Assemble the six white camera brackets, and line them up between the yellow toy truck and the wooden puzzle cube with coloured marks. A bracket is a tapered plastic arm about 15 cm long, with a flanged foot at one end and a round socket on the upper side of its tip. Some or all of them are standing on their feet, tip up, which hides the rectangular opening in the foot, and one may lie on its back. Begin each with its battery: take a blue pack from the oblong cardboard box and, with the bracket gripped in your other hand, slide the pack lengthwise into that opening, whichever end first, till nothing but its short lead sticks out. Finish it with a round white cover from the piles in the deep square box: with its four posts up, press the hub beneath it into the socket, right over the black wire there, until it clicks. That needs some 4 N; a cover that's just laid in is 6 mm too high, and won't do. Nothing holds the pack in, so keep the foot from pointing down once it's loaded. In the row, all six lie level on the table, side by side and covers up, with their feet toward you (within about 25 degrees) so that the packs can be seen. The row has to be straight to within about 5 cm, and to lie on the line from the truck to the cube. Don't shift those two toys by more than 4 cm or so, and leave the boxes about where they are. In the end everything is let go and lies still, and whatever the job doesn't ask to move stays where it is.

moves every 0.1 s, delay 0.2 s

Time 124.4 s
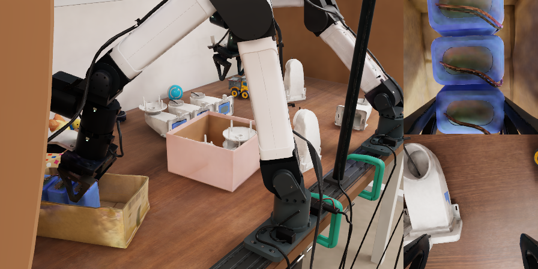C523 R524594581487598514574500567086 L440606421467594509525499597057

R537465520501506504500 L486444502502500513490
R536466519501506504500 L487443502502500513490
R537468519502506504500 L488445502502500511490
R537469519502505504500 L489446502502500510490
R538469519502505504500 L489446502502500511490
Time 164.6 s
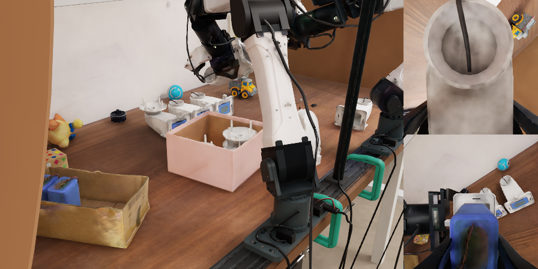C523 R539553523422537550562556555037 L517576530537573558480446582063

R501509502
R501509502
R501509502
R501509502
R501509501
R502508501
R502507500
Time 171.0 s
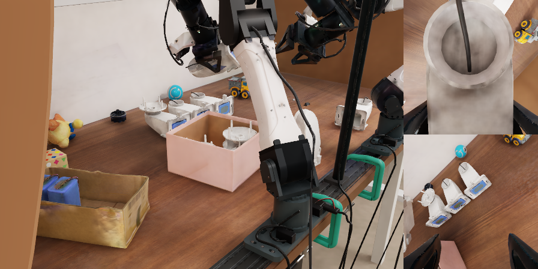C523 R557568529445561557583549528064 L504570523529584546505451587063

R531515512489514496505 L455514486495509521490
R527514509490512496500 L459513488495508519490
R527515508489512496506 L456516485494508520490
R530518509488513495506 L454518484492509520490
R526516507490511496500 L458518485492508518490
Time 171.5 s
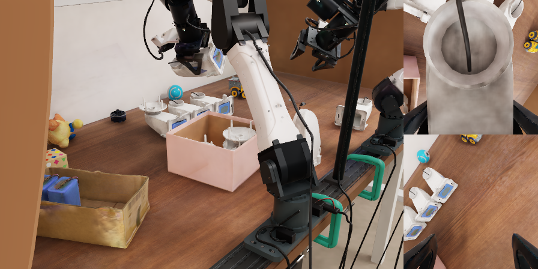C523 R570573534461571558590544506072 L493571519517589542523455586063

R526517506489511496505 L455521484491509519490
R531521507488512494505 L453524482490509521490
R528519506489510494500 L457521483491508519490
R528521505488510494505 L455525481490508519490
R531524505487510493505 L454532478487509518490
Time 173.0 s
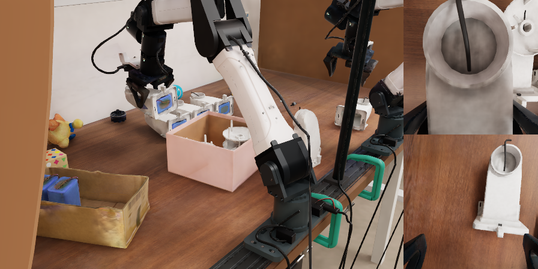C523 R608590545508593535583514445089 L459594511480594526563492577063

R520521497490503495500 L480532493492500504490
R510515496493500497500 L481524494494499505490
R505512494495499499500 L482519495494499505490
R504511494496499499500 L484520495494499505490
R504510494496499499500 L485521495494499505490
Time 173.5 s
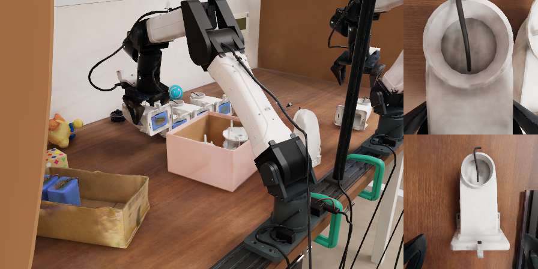C523 R615595546516596525579503439089 L457604513481595524564494576063

R504510494496500499500 L485517496495499505490
R504510494496500499500 L487515496495499505490
R503509495497500500500 L488517495494499505490
R501506496 L488518496494499505490
R500503498 L488516494494498505490
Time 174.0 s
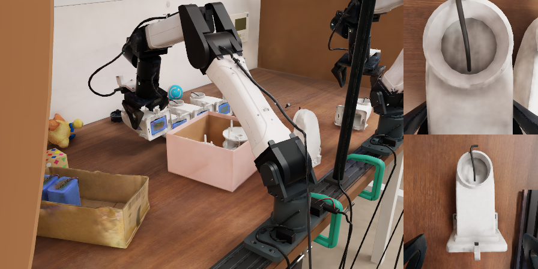C523 R616596545517596523579501439089 L456608514481595524564494576063

L488513494494498505490
L488510494495499504490
L489510494495499504490
L489509494495499504490
L489508494495499505490
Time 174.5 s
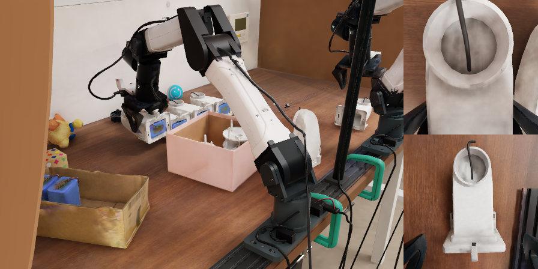C523 R616597545516596522579501439089 L455611514480595523564495577063

L489506495496499504490
L491502496497499504490
L494498498499500503490
L497498499
L499498500
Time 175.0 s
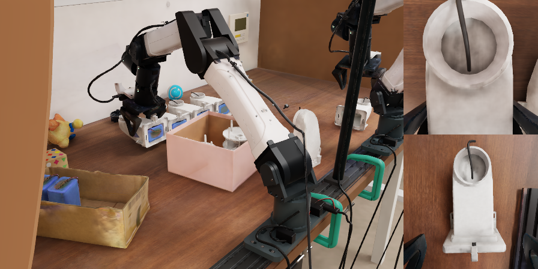C523 R616597545516596522579501439089 L453613513477595519563500577063

hold
hold
hold
hold
hold
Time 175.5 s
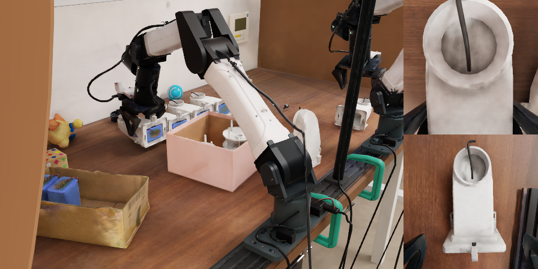C523 R616597545516596522579501439089 L453613513476595519564501577063

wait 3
L501504500
L501509500
L502514498
L504518495498500498490
L505516495497500498490
L504513495498500498490
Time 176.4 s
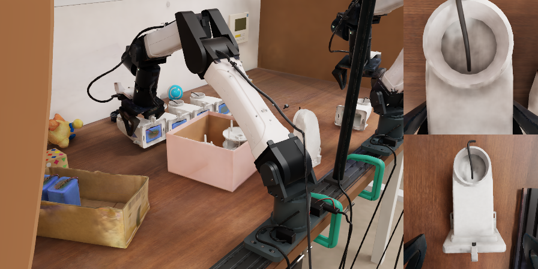C523 R616597545516596522579501439089 L452614514475595521564500577063

L504512495498500498520
L504511495497500498520
L504510495497500498517
L504509495498500498500
L504509495498500498500
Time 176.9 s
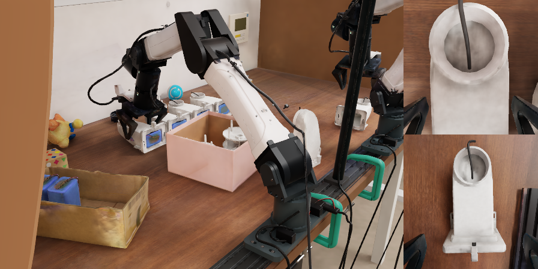C523 R616597545516596522579501439089 L452615514475594521564500577082

L504509496497500498500
L502491498
L501475498
L497468503
L494460503503499502500
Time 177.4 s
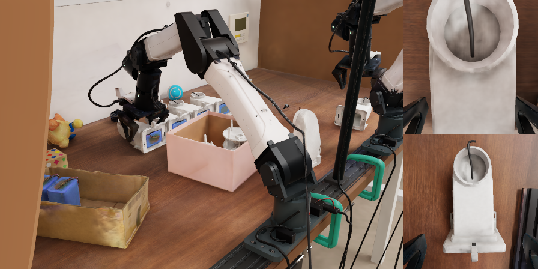C523 R616597545516596522579501439089 L454615511478596516564502577082

L495456499503499502500
L494457499504499502500
L488462487505496504500
L483467474506494505500
L482470463505493505500
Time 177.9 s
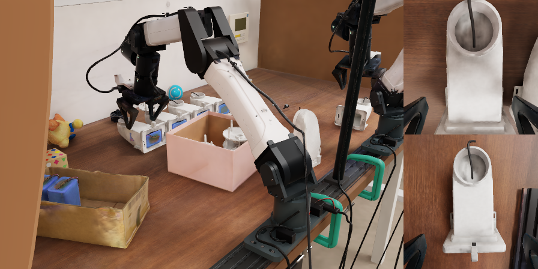C523 R616597545516596522579501439089 L454605510478596515564502577082

L481474458504493505500
L483479457503493505500
L484482457503493505500
L484482456503493505500
L484481456503493505500
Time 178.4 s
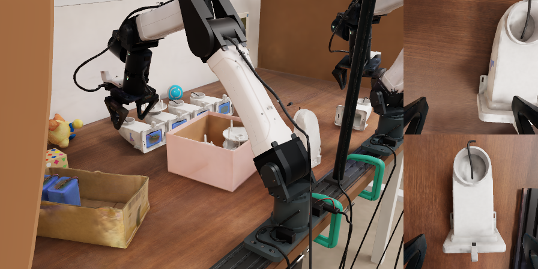C523 R616597545516596522579501439089 L448601494473595517556501583082

L484481456503493506500
L484482457503494506500
L485483456502494505500
L485483456502494505500
L485484457502494505500
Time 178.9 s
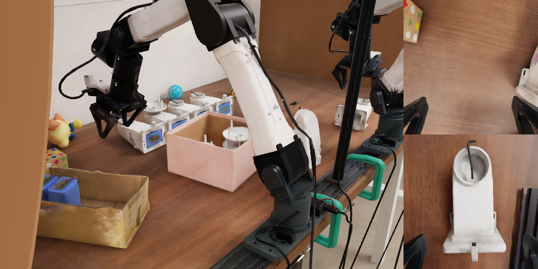C523 R616597545516596522579501439089 L442598476468593516547501588082

L485484458503494506500
L486484458503494505500
L487485457503494505500
L487485458503494505500
L488485459503495505500
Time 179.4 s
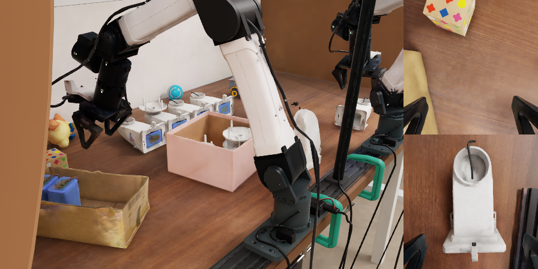C523 R616597545516596522579501439089 L436596457462592513537503593082

L487485460503495505500
L488486461504496505500
L488486461504496504500
L489487462504496504500
L490488466504496504500
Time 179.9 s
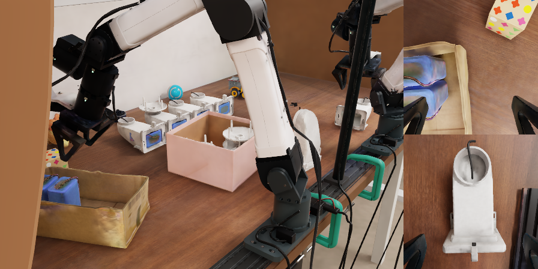C523 R616597545516596522579501439089 L430594439457590509527503596082

L492489472504497504500
L494489478504498504500
L496489488504500503500
L498494494503501501500
L499498498503501500500
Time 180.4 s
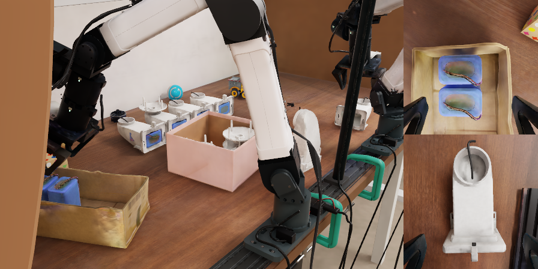C523 R616597545516596522579501439089 L426594426455589507521503598082

L499502497
L499504497502500499500
L500507497
L500509497502500497500
L500512496502500496500
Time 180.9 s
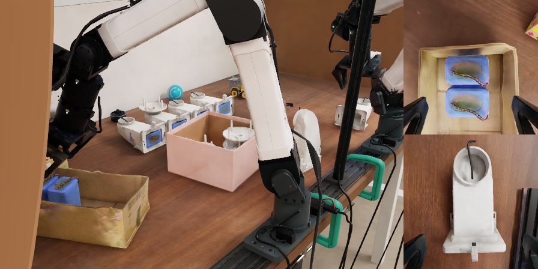C523 R616597545516596522579501439089 L426594425455589508521502598082

L500514496502500496500
L500511498502500497500
L500507499502500498500
L500506500
L500506500
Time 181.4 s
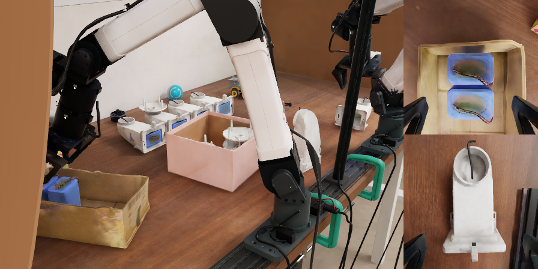C523 R616597545516596522579501439089 L426596424456590507521502598082

L500506500
L500506500
L500505500
L500503500
hold
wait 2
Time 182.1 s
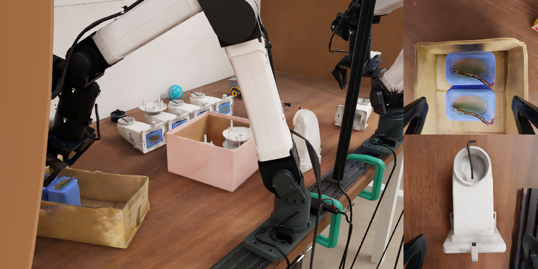C523 R616597545516596522579501439089 L426597424458590509521500598082

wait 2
L502503499500501499500
L504505499
L504510499499502498500
L504513500499502496500
L503517500499501495500
L503518500499500495500
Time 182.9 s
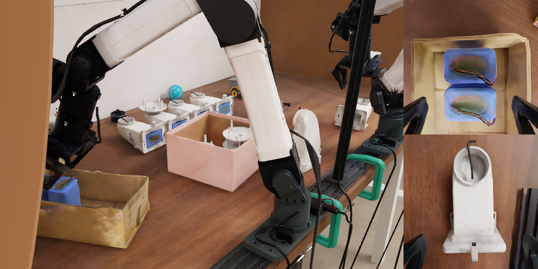C523 R616597545516596522579501439089 L427600424460591509522500598082

L502514499499500496500
L502510500
L501504500500500499484
L501501500500500499484
L500500500500500499492
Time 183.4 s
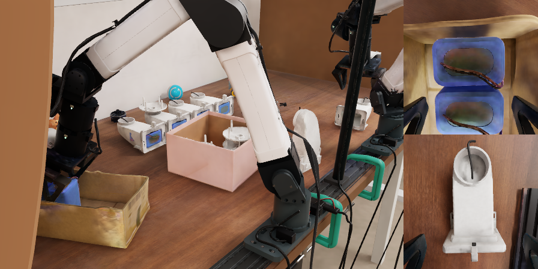C523 R616597545516596522579501439089 L428606424464593508522500598074

hold
hold
L500498500
R503514502 L500498500500500500460
R506529504501499499500 L499498500500500500460
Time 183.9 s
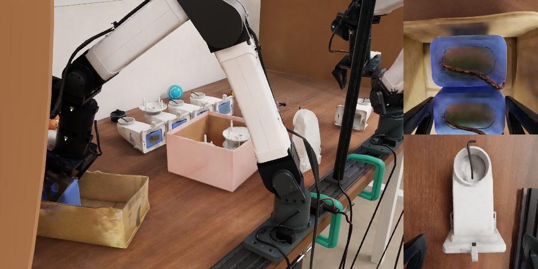C523 R616597545516596522579501439089 L428607424465593508522500598066

R507531501 L499497500500500501460
R508534500497497498500 L499497500500500501460
R509536505498497499500 L499498500500500500460
R507530501497497499500 L499498500
R504524498495496499500 L497487501500500503490
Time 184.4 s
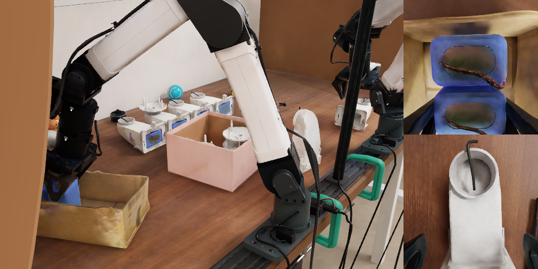C523 R619609549516595526578504438089 L428607424465593508522500598057

R500520502497496500500 L495477501501500506490
R500517502498497500495 L495466501501500508490
R500513499497497500495 L495454501501500509490
R500507498498498500488 L493443501501500510490
R499504499498498500490 L489436502502500511490
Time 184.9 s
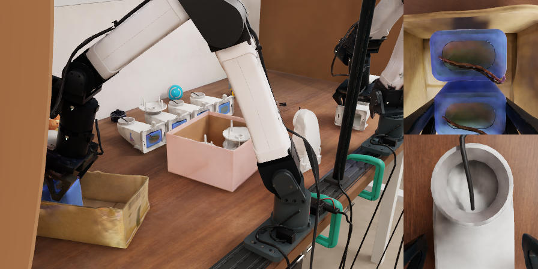C523 R620617550517596524579501439085 L430605423467594508522499598057

R499503498498498501460 L488435502502500511490
R499502499498498501460 L490438502501500510490
R499502498499498500460 L502443509503504511490
R499502499499498500460 L513447516505508513490
R499501499499499500460 L515455517505509512490
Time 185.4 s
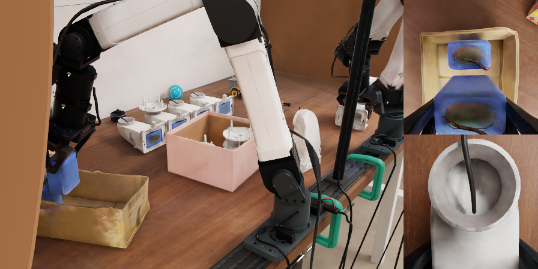C523 R620618550517596524579501439063 L429589423464593509522500597057

R499490499 L524464521506512511490
R498479499 L531474527506514509490
R498470502 L534476530507516509490
R489466508504498502490 L534472531508517511490
R482465509504497503490 L534471531508517512490
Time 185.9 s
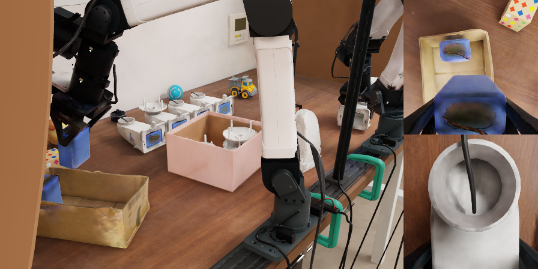C523 R621616546518597517580496440063 L438578429458588519534496594057

R478468506503496504490 L534474530508517512490
R470473502501496506490 L534476531508517511490
R463476498499496507490 L535478530508517511490
R458478496498496508490 L535479530508516511490
R456479495498496508490 L535479530508516511490
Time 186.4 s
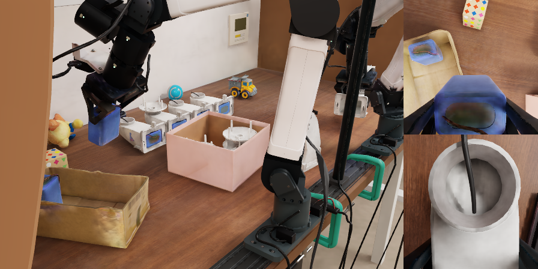C523 R612606545513598515585497448063 L452571438454581535552493585057

R455481493496497508490 L536479530508517510490
R455482491495497508490 L536480529509517510490
R455482490495497508490 L536481529509517510490
R454481489495497508490 L537482529509517510490
R455481489495497508490 L537483529509516510490
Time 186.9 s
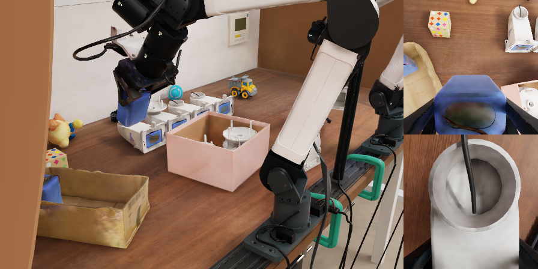C523 R596601540505600507591499459063 L465566448454573550568492573057

R454481488494497508490 L537484528509516510490
R455482487493496508490 L538484527508516510490
R454482486493496508490 L537485526508516509490
R454482485493496508490 L537486526508516509490
R454481484492496508490 L537486525509515509490
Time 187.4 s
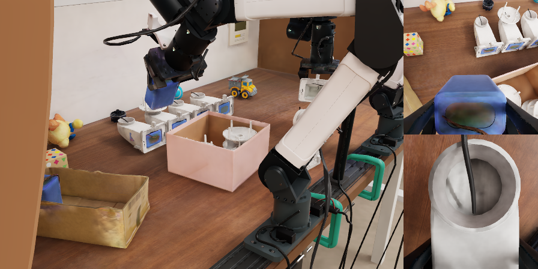C523 R579596535498600498595502469063 L479561458458564565582494558057

R455481484492496508490 L538487525509515509490
R455481483492495508490 L537488524509514508490
R454481482491494508490 L537489523508514508490
R455482482491494507490 L535490521508513507490
R455482482491494507490 L534490520508512508490
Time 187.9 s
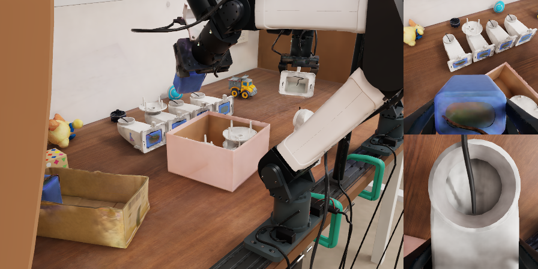C523 R562591530491599488597506478063 L494557468469553579593499537057

R455481481491494508490 L533490520508511508490
R455481481491494508490 L533491519508510508490
R455480480490494507490 L532492519508510507490
R455481479490494507490 L531493518508509507490
R458482480491494507490 L528494517508509507490
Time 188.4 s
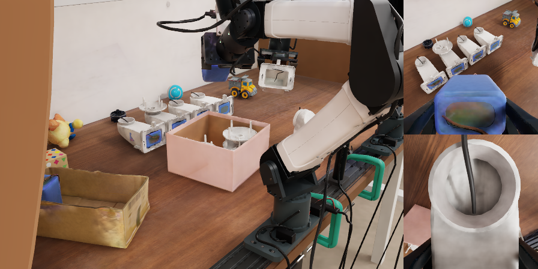C523 R545587524486596476599511488063 L509555477482544588598506517057

R470485484493496506490 L519495510506505505490
R474486486493496505490 L516496508505504505490
R477486487494496504490 L515495509505504505490
R476487487495495505490 L515495509505504505490
R479488487495496504490 L512498508504504504490
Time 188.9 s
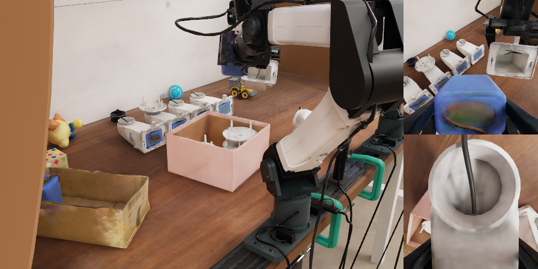C523 R533583520483593468599515493063 L519554483490537592599511506057

R482489489496496504490 L510500506503503504490
R485490490496497504490 L509499505503502504490
R487490490496497503490 L508498505504502504490
R487490490497497503490 L507497505504502504490
R486491491497497503490 L507498505503502503490
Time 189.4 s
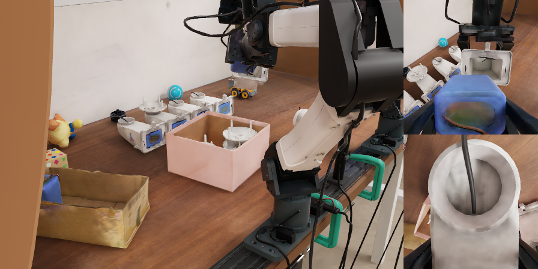C523 R527582518482591463598518496063 L524554486495534594599513500057

R488491491497497503490 L508498504503502503490
R491492492497498502490 L505498503503501503490
R493492493498498502490 L503497502503500502490
R494493493498499502490 L502498501503500502490
R495493494498499502490 L502497501503500502490
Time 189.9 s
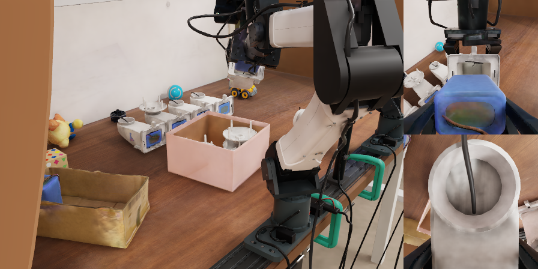C523 R525581517482590461598519497063 L526554487497534594599515498057

R495493494 L502497500503500502490
R495494494 L502497500503500502490
R496495495 L501498500
R498497497 L500497499
R499498499 L500496499
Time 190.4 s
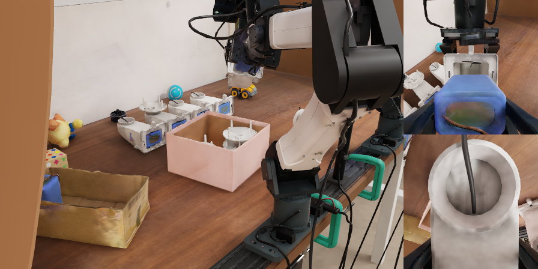C523 R524580516481590460598520498063 L526554487497533594599516498057

L500496499
L500497499
L500498500
hold
hold
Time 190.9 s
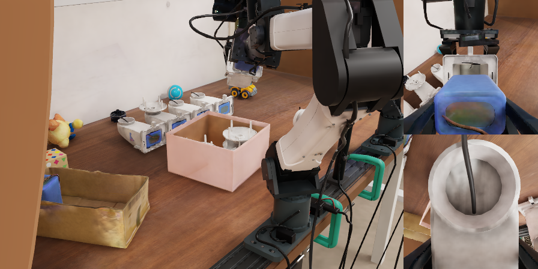C523 R523579516480589460598521498063 L526553487496531595599517498057

hold
L500500506
L501500511
L500502510
L500503511498499500490
L499499511
L499497512
